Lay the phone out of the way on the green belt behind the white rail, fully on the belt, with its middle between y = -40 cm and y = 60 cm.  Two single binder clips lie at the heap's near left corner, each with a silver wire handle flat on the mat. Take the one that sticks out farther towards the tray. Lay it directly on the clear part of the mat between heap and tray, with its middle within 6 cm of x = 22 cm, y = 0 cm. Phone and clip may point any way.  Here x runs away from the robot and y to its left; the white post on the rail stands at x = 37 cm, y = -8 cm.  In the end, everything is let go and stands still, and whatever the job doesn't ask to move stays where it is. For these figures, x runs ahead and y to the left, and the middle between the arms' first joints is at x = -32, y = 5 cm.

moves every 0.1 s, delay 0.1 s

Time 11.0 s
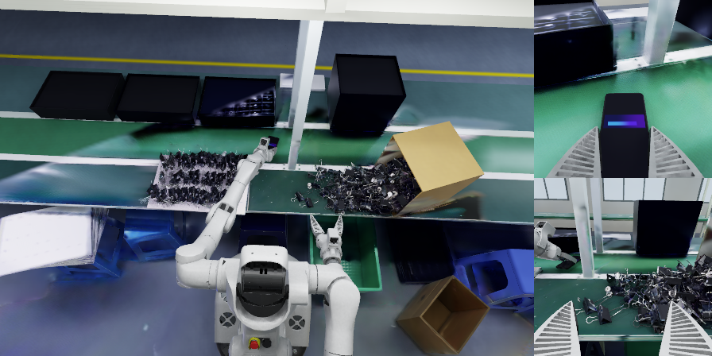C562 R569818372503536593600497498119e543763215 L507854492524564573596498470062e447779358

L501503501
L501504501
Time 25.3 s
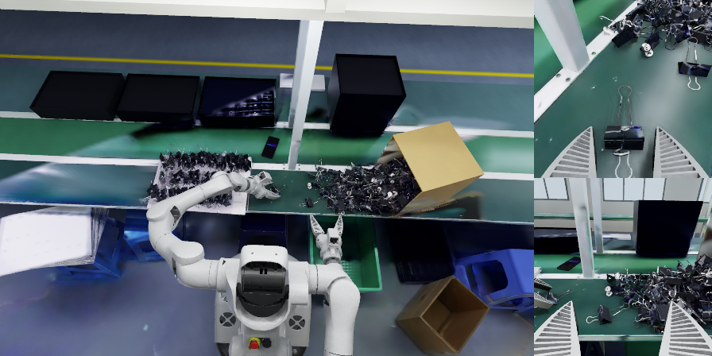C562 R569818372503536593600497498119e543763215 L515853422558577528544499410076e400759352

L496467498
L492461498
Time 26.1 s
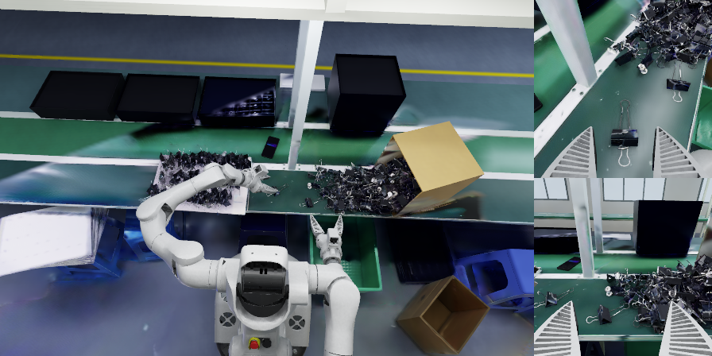C562 R569818372503536593600497498119e543763215 L511834420558577528544499410076e394751350

L500498499
L500498500
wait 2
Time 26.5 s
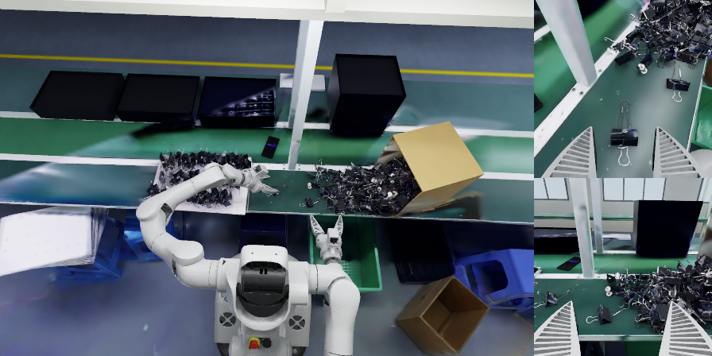C562 R569818372503536593600497498119e543763215 L511834420558577528544499410076e394751350

hold
hold
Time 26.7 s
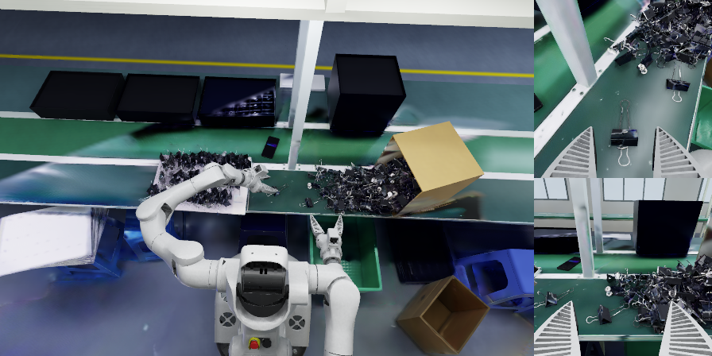C562 R569818372503536593600497498119e543763215 L511834420558577528544499410076e394751350

hold
hold
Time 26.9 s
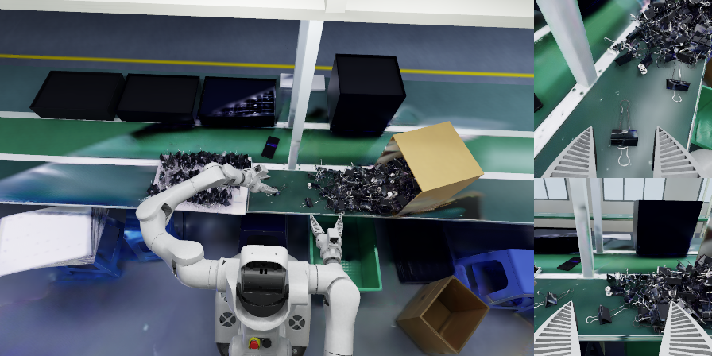C562 R569818372503536593600497498119e543763215 L511834420558577528544499410076e394751350

hold
hold
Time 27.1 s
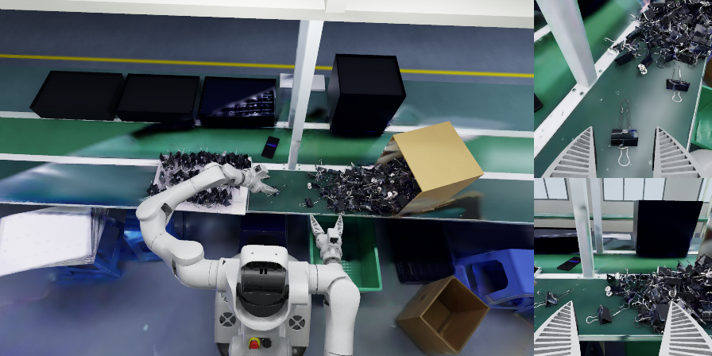C562 R569818372503536593600497498119e543763215 L511834420558577528544499410076e394751350

hold
hold
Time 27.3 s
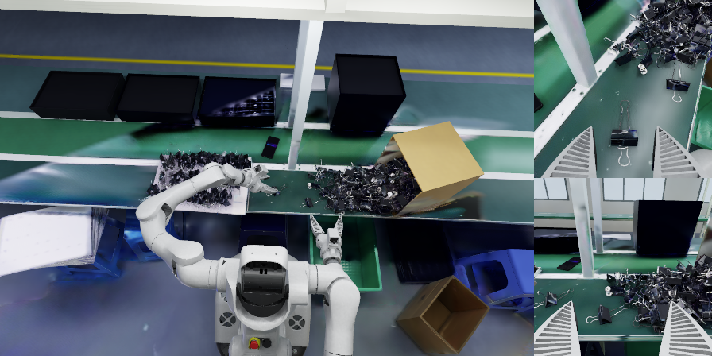C562 R569818372503536593600497498119e543763215 L511834420558577528544499410076e394751350

hold
hold
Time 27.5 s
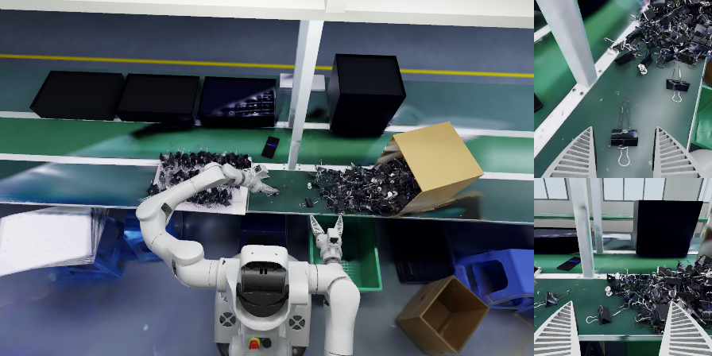C562 R569818372503536593600497498119e543763215 L511834420558577528544499410076e394751350

hold
hold
